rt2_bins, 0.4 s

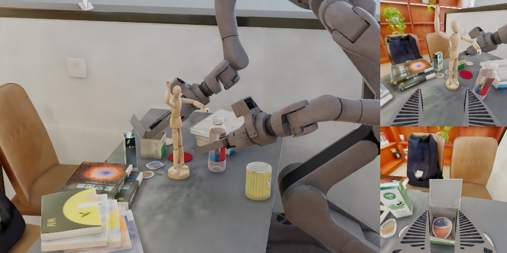R 588 -8 93, 77 0 -64, 0 -100 0, 63. L 373 315 185, 66 -56 -50, -64 -77 1, 99. Camera 363 1788 845, 5 -92 -38, -100 -5 0

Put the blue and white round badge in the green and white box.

0 128 142 149 121 138 154 121 128 128 128 128 128 128 43
